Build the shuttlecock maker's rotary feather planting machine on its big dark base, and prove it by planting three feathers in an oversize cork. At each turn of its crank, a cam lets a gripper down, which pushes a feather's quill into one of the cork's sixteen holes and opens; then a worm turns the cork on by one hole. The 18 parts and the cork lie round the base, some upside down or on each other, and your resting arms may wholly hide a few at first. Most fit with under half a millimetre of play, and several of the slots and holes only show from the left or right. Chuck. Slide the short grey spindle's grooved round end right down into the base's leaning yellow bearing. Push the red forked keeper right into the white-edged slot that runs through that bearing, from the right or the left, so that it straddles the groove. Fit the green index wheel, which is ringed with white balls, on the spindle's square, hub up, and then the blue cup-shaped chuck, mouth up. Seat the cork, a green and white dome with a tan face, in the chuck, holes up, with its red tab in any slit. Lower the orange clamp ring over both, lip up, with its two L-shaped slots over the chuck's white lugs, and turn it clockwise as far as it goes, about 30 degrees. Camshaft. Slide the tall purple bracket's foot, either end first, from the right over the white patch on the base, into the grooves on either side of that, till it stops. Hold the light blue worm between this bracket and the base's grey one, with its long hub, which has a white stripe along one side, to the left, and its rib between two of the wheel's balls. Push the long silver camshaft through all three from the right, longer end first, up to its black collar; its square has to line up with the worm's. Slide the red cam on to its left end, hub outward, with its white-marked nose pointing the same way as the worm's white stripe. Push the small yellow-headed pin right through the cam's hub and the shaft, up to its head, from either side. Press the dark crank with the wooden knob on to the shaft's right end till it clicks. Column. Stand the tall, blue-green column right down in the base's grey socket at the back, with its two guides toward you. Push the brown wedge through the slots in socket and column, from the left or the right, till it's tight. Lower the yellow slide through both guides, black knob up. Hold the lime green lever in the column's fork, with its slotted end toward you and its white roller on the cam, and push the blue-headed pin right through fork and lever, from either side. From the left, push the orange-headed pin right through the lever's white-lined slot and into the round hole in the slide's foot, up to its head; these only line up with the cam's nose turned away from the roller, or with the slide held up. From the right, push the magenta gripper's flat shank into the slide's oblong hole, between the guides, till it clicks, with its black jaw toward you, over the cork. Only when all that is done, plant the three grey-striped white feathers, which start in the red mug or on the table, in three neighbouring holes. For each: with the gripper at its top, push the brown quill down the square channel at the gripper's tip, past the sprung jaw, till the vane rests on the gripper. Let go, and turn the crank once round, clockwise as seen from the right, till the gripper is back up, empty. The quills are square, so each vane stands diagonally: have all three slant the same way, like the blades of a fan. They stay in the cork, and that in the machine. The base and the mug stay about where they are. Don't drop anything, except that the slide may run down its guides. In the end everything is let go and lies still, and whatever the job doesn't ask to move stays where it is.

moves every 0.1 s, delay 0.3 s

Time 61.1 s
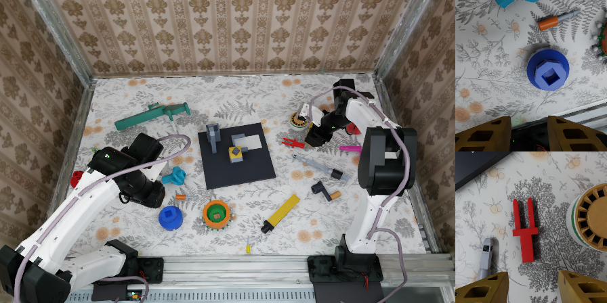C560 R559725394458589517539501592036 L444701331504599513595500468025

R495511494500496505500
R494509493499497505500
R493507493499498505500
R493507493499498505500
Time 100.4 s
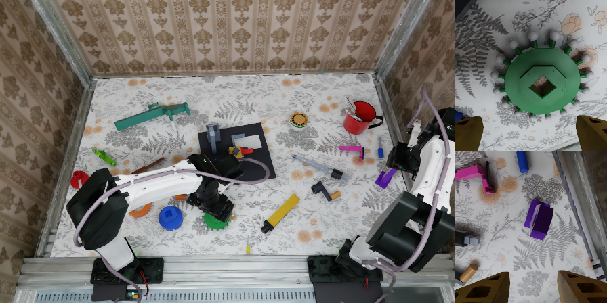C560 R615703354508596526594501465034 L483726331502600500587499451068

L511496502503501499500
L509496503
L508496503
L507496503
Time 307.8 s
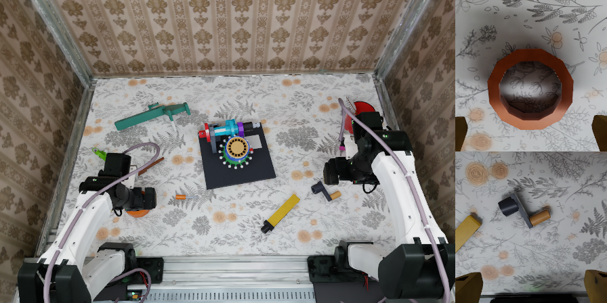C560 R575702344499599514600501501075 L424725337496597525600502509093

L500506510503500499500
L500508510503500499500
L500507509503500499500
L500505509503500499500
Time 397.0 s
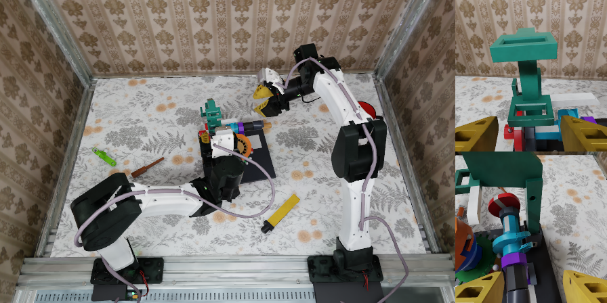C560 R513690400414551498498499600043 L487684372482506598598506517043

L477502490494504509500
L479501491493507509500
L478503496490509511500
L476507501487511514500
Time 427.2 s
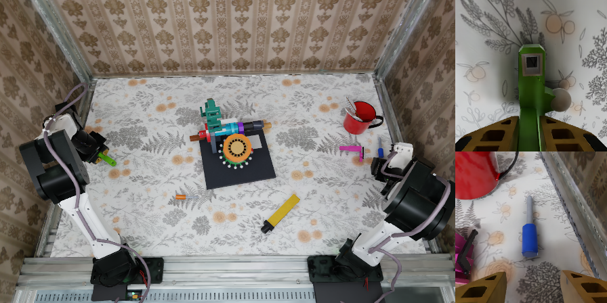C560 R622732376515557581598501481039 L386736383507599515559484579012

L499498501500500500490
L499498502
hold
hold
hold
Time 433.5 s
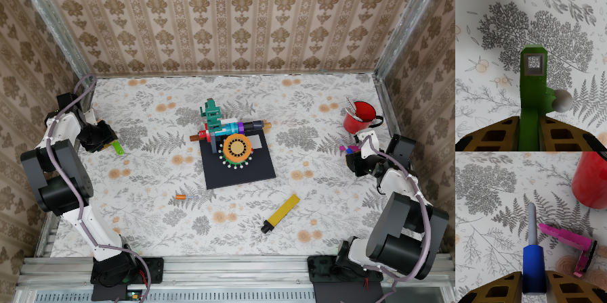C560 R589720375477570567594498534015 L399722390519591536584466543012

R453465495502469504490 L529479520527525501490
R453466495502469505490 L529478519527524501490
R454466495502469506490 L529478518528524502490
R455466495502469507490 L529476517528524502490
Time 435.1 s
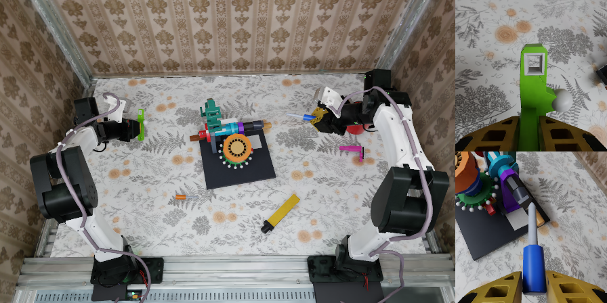C560 R552687384430563533533488594015 L421714401546564562589473462012

R462480502502480511490 L523474503524518502490
R464481504503481510490 L522475502523517502490
R462487506503482510490 L522475500523517502490
R461492505502483510490 L522476499523516502490
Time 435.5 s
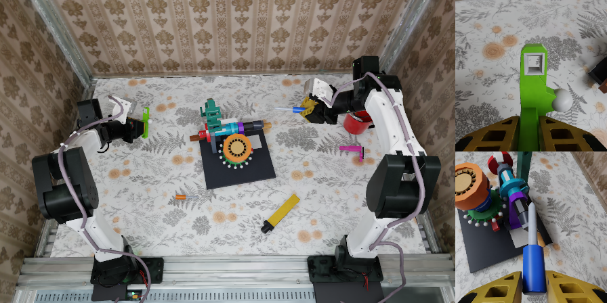C560 R544682389423560524517484597015 L425713402551558564584481449012

R459493510502482510490 L523476498524516502490
R459500512502483510490 L523475497524516502490
R461505512502485509490 L523474497524517502490
R462509510502486509490 L522473496524517502490
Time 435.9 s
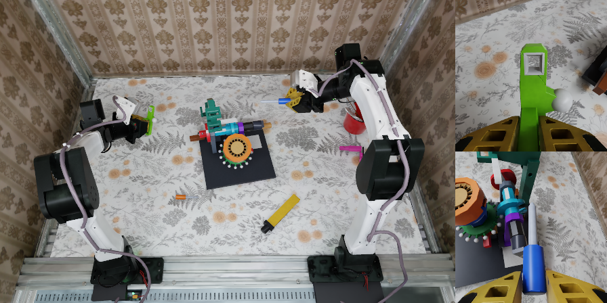C560 R534681395419556515503478598015 L429711402557551565578491439012

R471502505501489509490 L518476496521514502490
R472506505501491508490 L519478494521514502490
R472510505500492507490 L520478493521514502490
R467515509500492507490 L522476492523515502490
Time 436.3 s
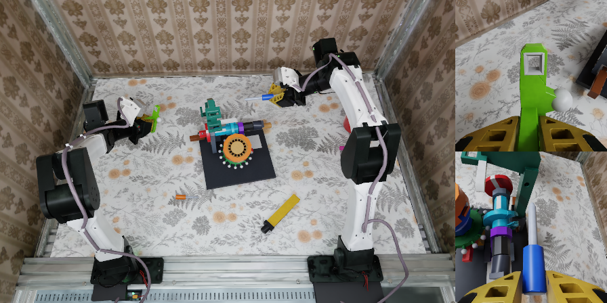C560 R523686402416554506491475596015 L433709402562545565572502430012

R464521508499492506490 L524474491526517503490
R464524505498493506490 L526473489529519503490
R469515495498495506490 L527472487531520504490
R473505488498496506490 L528472486531521504490
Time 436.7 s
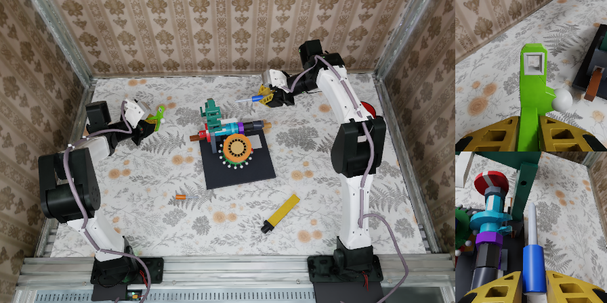C560 R516692406415553502486474595015 L437708402566540564565512425012

R482498487498497506490 L528472484532521504490
R488490489498498505490 L527472483533521504490
R493482492500498506490 L526475480532520504490
R496481492500498505490 L526476479532520504490
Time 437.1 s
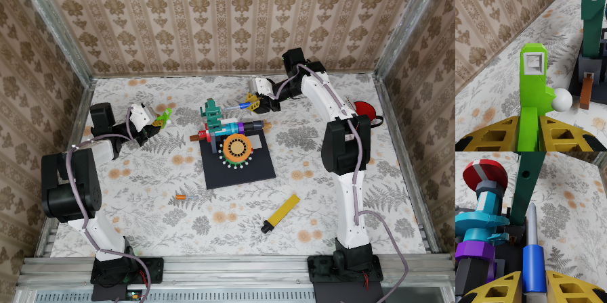C560 R507702406415553497482476595015 L443705400573531561553530421012

R496481491500498505490 L524478479531519504490
R496481490499498505490 L522480479529518504490
R496482490499498505490 L519483480525515503490
R496483491500498505490 L514487483519512502490
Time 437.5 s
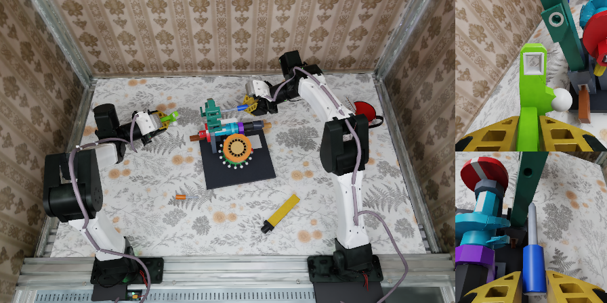C560 R506703406415552497482476595015 L449701397581521555540550423012

R497488493500498503490 L512489483517511501490
R498495496 L512489484516510501490
R499501498 L513491482516511501490
R500503500 L514492482515511501490
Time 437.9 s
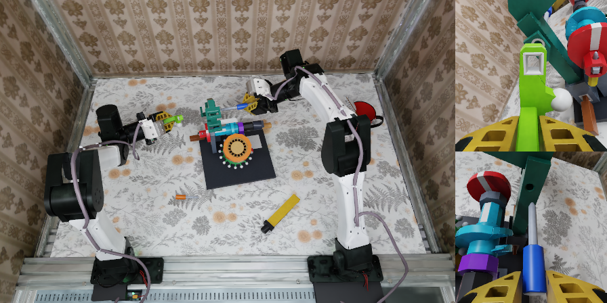C560 R506699405413549497482475595015 L453698394585515550530564429012

R500503500 L513493482515511501490
R501502501 L510495484512509501490
R500503501 L507497486509507500490
R500502501 L506498487506506500490
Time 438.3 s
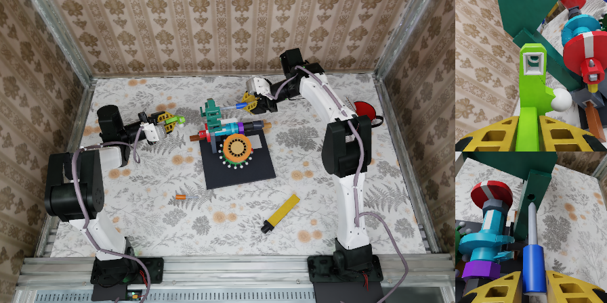C560 R505698404412548496482475595015 L455696393588512547525572435012

R500502501 L505499487505506500490
R500502501 L505499488505506500490
R500502501 L505499488504505499490
R500502501 L505499490504504499490
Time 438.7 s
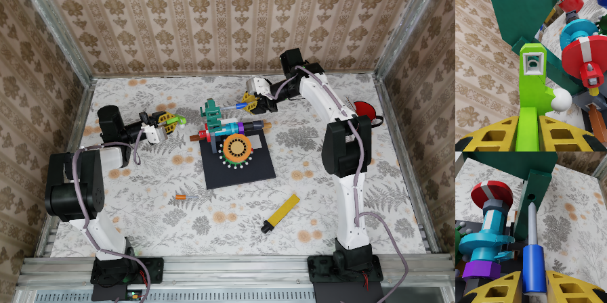C560 R505698404412548496482475595015 L456696392588510545523575438012

R500503501 L503498493503503499490
R500503501 L502496497
R500503501 L500497500
R500504501
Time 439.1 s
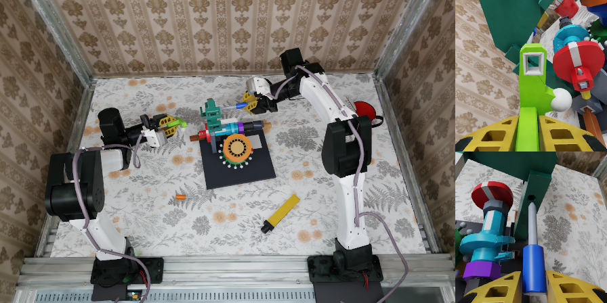C560 R505697404412548496482475595015 L457696389590509542521577439012

R500504501
R501504501
R501504501
R501504501
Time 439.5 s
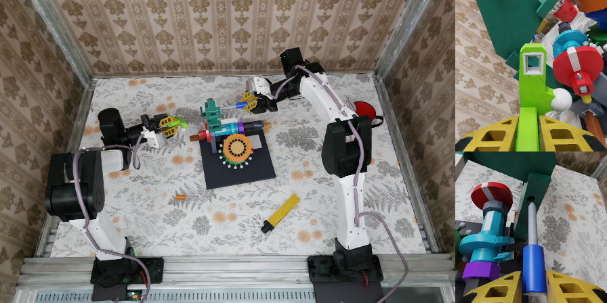C560 R505697404412548496481474595015 L457695389591508541520578441012

R501504501
R501504501
R501504501
R500503500
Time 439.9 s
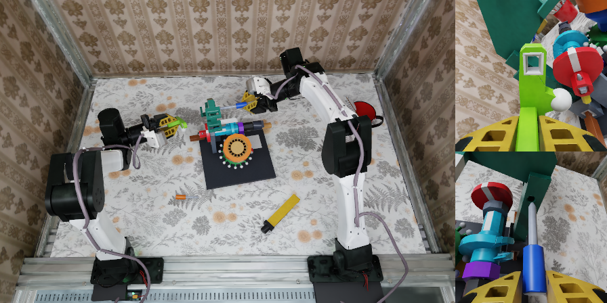C560 R505697404412548496481474595015 L457695389591507541521578440012

R501501500
hold
hold
L505499495506503502490
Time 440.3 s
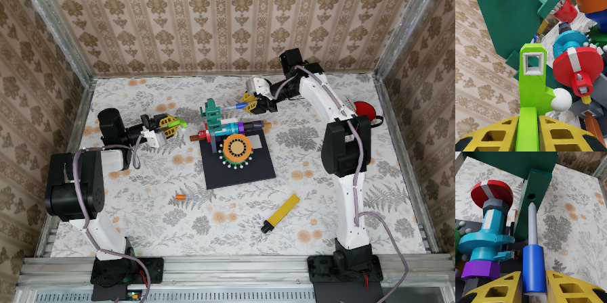C560 R505698404413548496481475595015 L457695389591507541521578440012

L510497490513507503490
L515496485520510503490
L518495480524512504490
L519496478526513504490
L519498478526514504490
L519499478526513503490
L518502479525512503490
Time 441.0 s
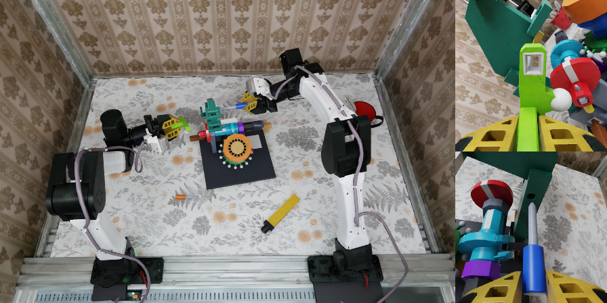C560 R505698404413548496481475595015 L461694386593504535514586451012

L513505484518509502490
L513506490514506502490
L513506494511504502490
L512508496507503501490
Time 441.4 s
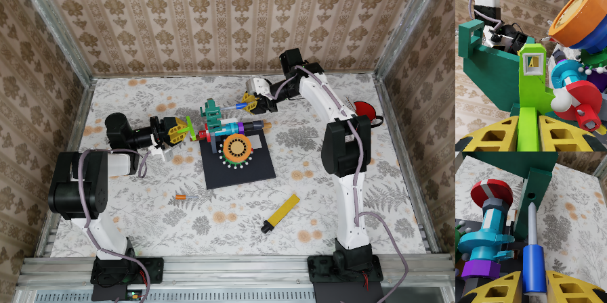C560 R505698404413549496481475595015 L466691380597500525507596471012

L511509498504502501490
L509510501
L509510502500500500490
L510510503
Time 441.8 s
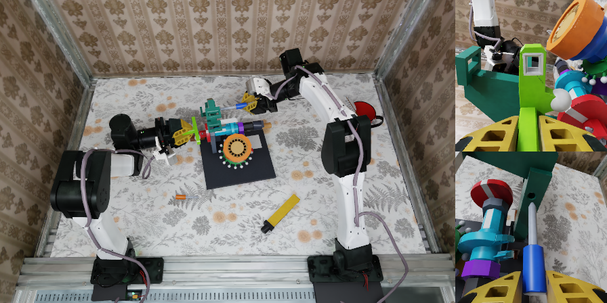C560 R505698404413549496481475595015 L470690378598499520505598481012

L510510504498499500490
L508508505
L505507506498498500490
L502507508498497500490
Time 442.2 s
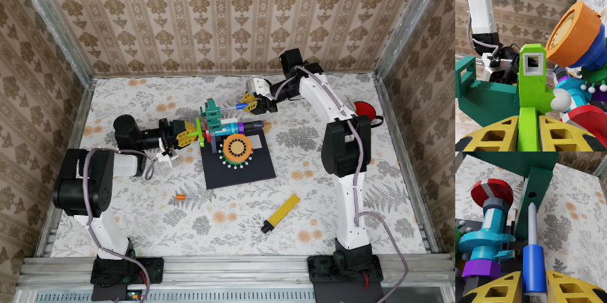C560 R505698404413549496481475595015 L473691376599499516504598482012

L501507508498496500490
L501507508498497500490
L501507508498497500490
L501506507498497500490
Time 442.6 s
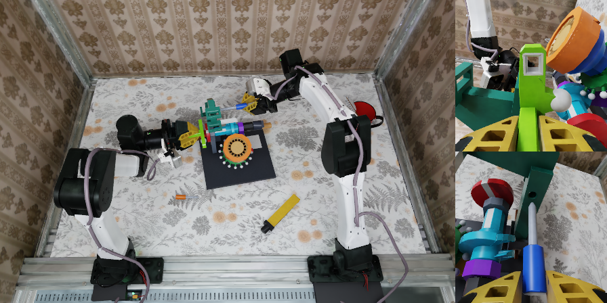C560 R505698404413549496481475595015 L474691376599499515504598482012

L500502505
L500499503
hold
hold
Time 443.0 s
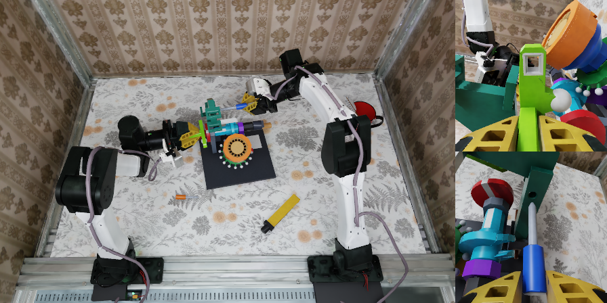C560 R505698404413549496481475595015 L474693377598499517504598480012

hold
hold
L501500502
L502500504501500499490
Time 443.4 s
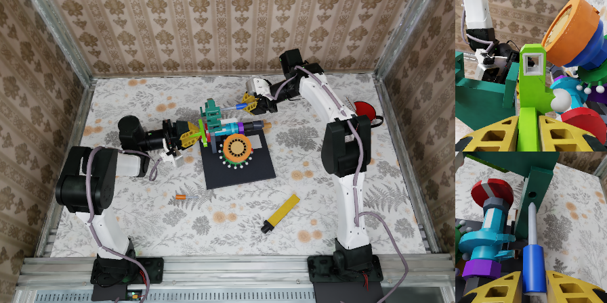C560 R505698404413549496481475595015 L474693378598499519504598480012

L504501506
L504501506
L504499506
L504499506500499500490
L504500506
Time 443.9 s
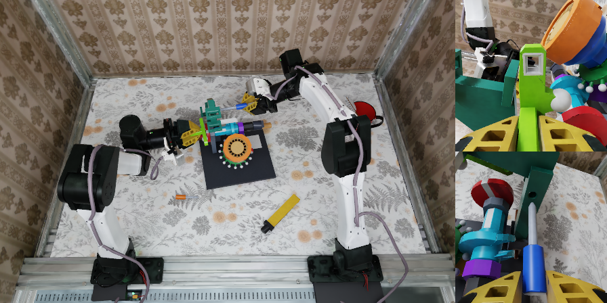C560 R505698404413549496481475595015 L475694379598499518505598480012

L505501505
L504502504499501501490
L503503503
L502503504
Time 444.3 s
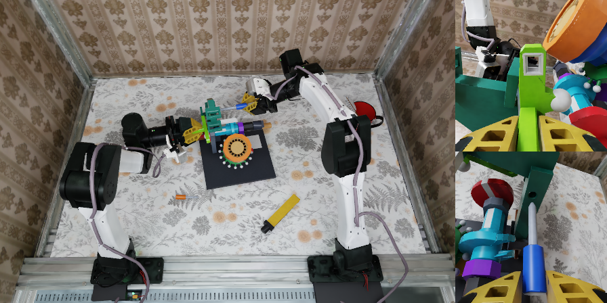C560 R505698404413549496481475595015 L476693381598498519505598482012

L501502504
L500502504
L500501503
L499501502
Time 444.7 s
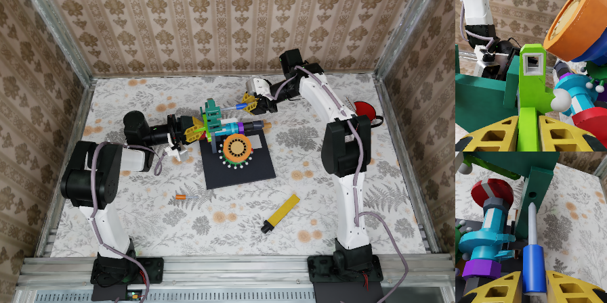C560 R505698404413549496481475595015 L477693382598499518505598481012

hold
hold
hold
L499500502502500500490
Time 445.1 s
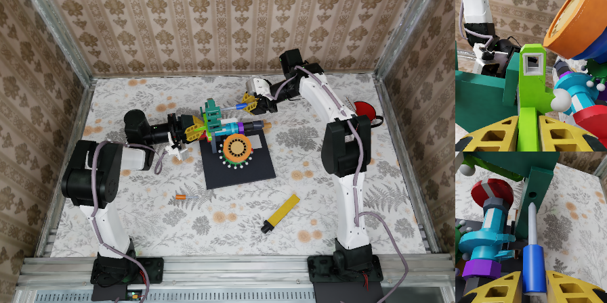C560 R505698404413549496481475595015 L477693383598499518505598480012

L499499503
L499500504
L498500504
L498500505
